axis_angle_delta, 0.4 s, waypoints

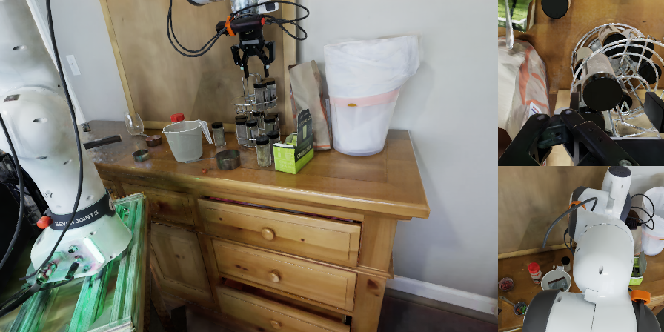R 536 248 261, 10 12 -99, -74 68 1, 66. Camera 238 -591 373, 24 86 -44, 94 -32 -11

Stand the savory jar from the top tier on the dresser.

position: 0.8 -0.1 -4.4; rotation: 0.07 -0.23 -0.97 3.9; gripper: 6.5
